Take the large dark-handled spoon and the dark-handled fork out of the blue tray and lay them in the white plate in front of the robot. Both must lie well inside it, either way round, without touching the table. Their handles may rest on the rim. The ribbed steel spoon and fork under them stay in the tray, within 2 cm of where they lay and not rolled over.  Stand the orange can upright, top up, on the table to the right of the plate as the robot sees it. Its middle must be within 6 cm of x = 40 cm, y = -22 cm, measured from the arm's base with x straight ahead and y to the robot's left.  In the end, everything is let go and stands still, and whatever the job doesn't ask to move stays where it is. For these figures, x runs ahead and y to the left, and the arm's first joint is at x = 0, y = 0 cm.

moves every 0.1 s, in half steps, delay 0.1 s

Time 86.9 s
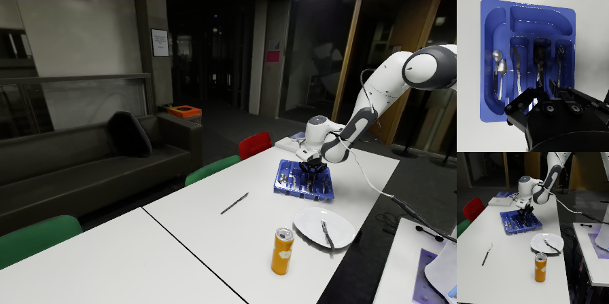C524 R613643500519594529595490470021e645506408

R497556502502500499485
R493560508503500500495
R491552512
R492544516506500501500
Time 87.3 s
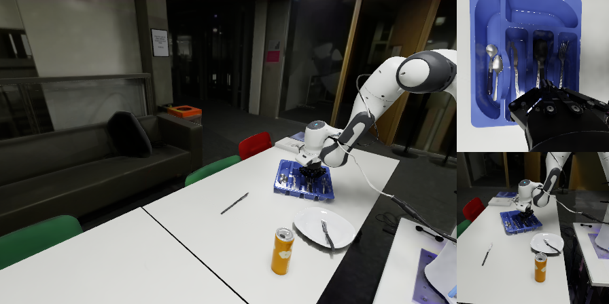C524 R613650499520594527595488470004e643509411

R492534516507500499500
R492526516508500501497
R494516515508498501514
R496516514508498501500
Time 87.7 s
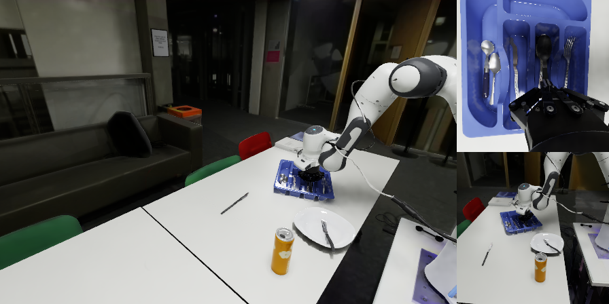C524 R613655499520594526595488471004e641512414

R497516512507500499500
R496518511506500501490
R496518511506500501486
R496512511507500502490
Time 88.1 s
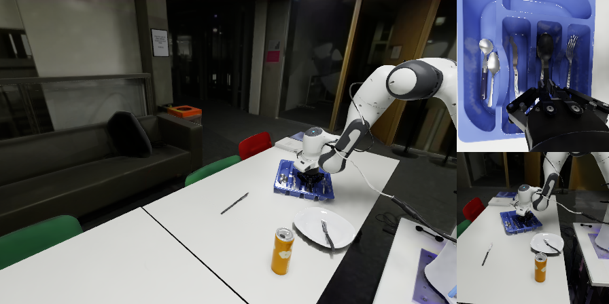C524 R613657500520594526595488471009e641513414

R496508511507500502500
R497504510508500501500
R496504508508500501500
R496504508506500501497
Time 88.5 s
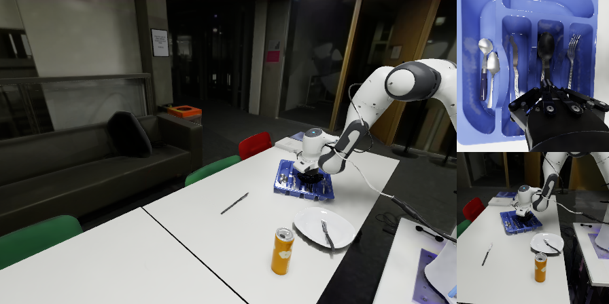C524 R613658500520594527595488471004e640514415

R498504507506500501514
R499504506
R500504503
R499506498501500502490
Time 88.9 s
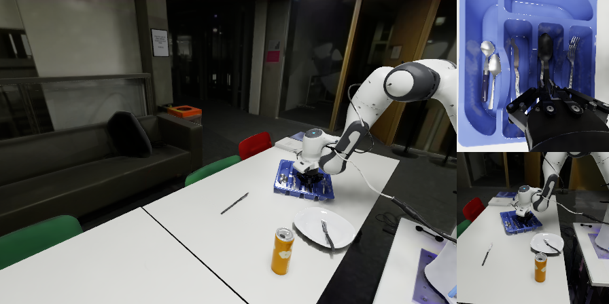C524 R613658501520594529595489471016e640514415

R498506497500500500486
R500506497500500500490
R503504498
R505504496
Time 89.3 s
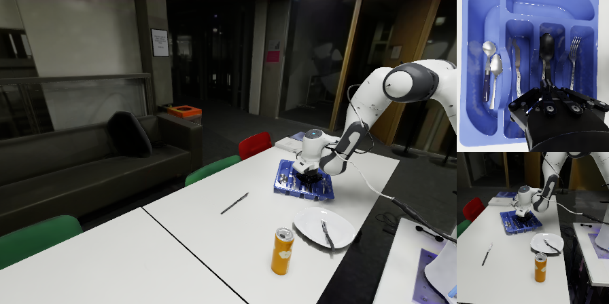C524 R612658501519593530595490471004e639515415

R505504496
R505504496
R505504496
R503506498499500498515
R503508498499500498515
R500508497497500500511
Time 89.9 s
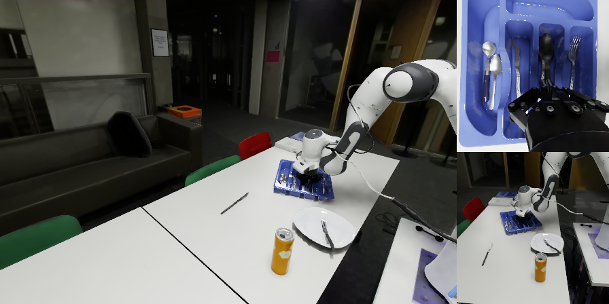C524 R612658502520593530595490471012e639515415

R496510495
R493510495
R492510496
R488496497
R486480498
R486480498
R486480498
R486480498
R486480498
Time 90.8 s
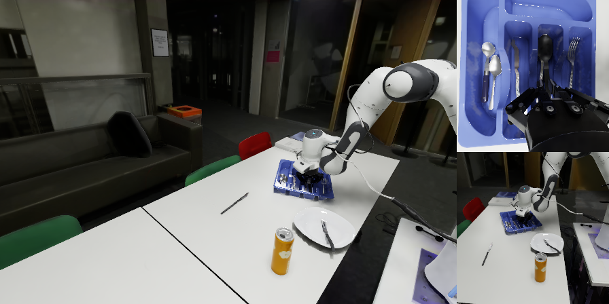C524 R612658502520593530595489470019e639515415

R489482499
R496482501
R498484501
R503488500
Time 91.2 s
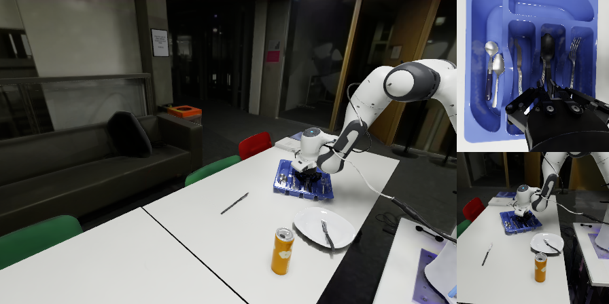C524 R610657502520594529595489471019e639514414

R504494499
R505498496
R503502495
R503502495
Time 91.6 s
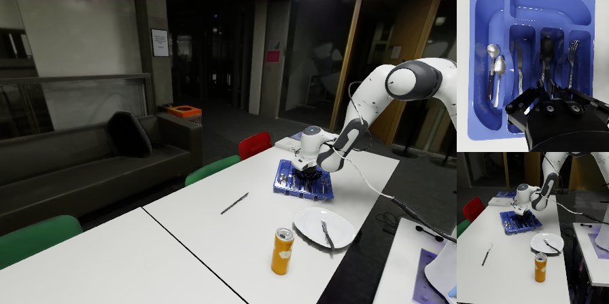C524 R610655502520594529595489471019e640513414

R502502493
R502502496
hold
hold
hold
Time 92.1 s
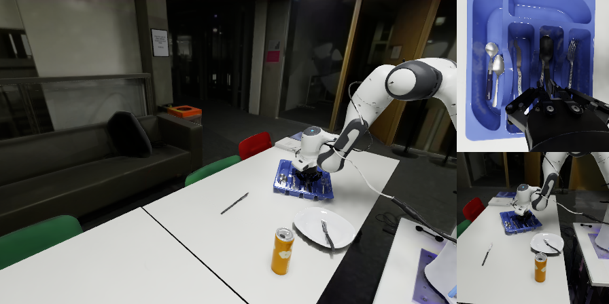C524 R611656502520594529595489471019e640513414

hold
R505498496
R509498493
R511500491
R513502494
R516504498
R513504500
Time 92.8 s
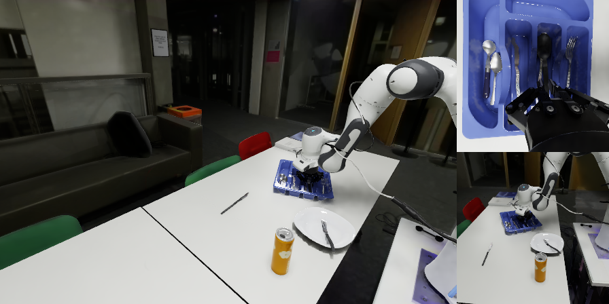C524 R612656500520594528595488471019e640513414

R510502503
R507500505
R502500506
R503498508
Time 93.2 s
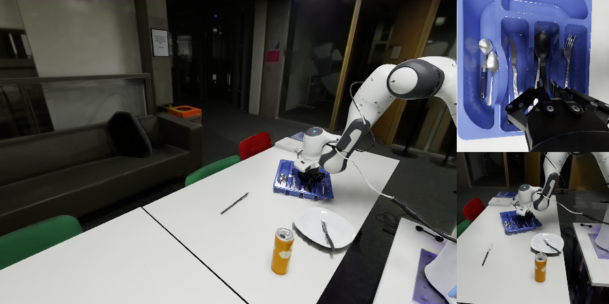C524 R613656499521594527595488470019e640513413

R502500506
R502500506
R501500504
hold
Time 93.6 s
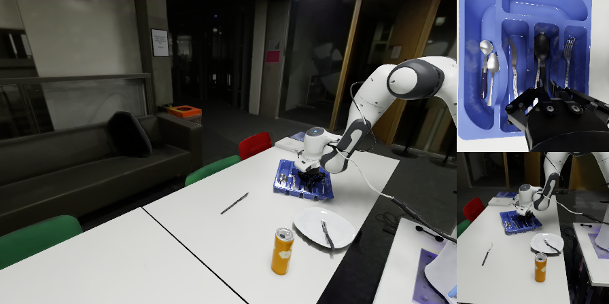C524 R614656500520594528595489471019e641512414

hold
hold
hold
R500506500
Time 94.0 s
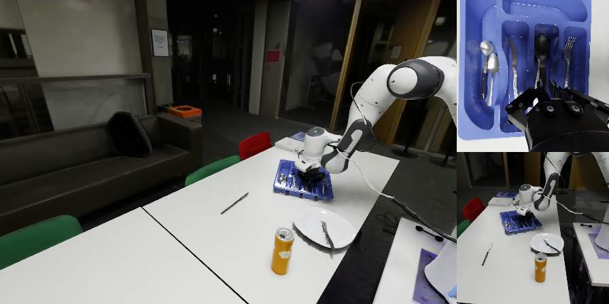C524 R614656500519594529595489471019e641512414

R500512500
R502518499
R502524499
R501526502
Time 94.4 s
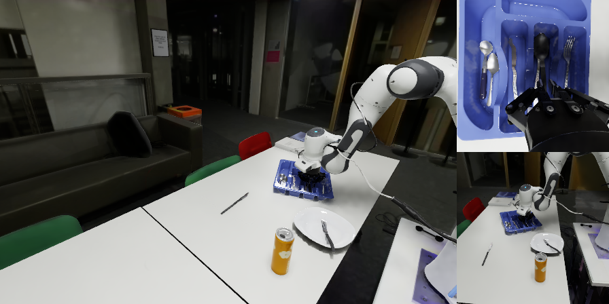C524 R614656500520594529595489471019e640513414

R500524503
R498520504
R497516505
R497516505
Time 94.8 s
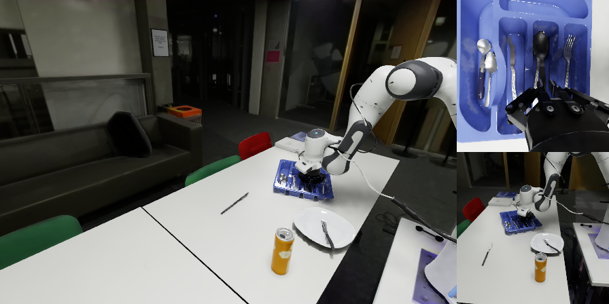C524 R614658499520594529595489471019e640513414

R497516505
R497516505
R497516502
R498512501
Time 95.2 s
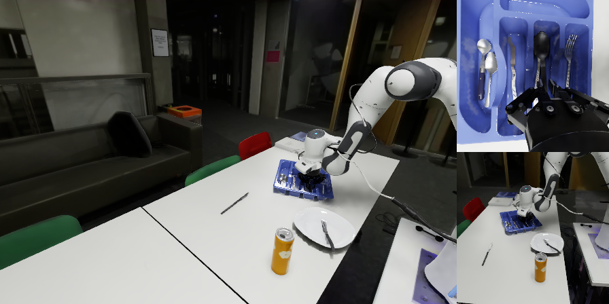C524 R614658500519594529595489471019e640513414

R501506502
R500506503
R500506503
R501506502
R501506502
R501506502
R501506502
R501506502
R501506502
R501506502
R501506502500500500482
R501506502500500500482
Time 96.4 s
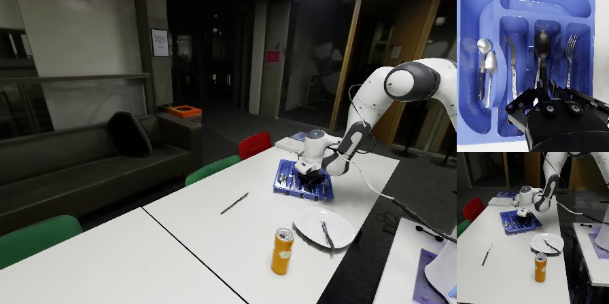C524 R614659500519594529595489471017e640514414

R500504503500500500486
R498504501500500500487
R498504501500500500487
R498504501500500500487
R498504501
R498504501
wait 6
R500480500
R500458500
R500434500
R500412500
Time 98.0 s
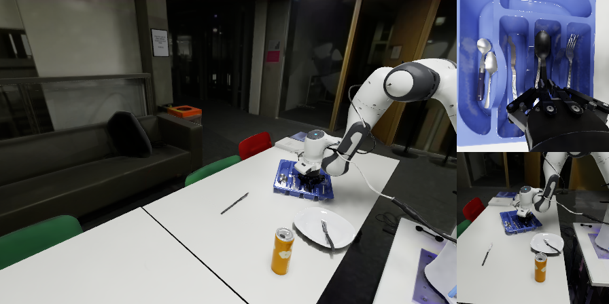C524 R614659500519594529595490471014e640514414

R502392499
R502382493
R504402486
R508428478
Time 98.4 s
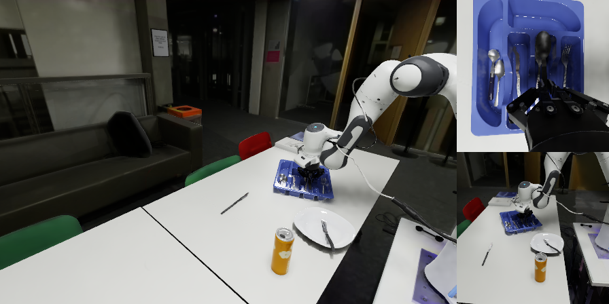C524 R612649503519593531595490470013e641510411

R513452474
R513468474494498499490
R511472476
R511470479
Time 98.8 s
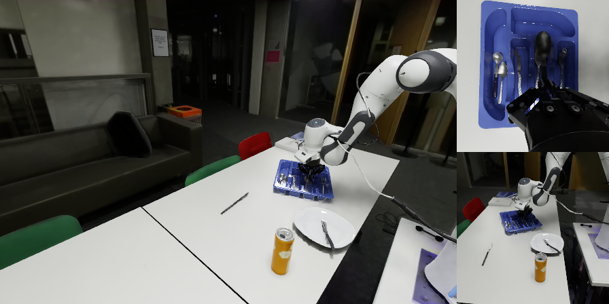C524 R613646502519593531595490470013e643507409

R509468483
R506470488
R502480493
R500490497
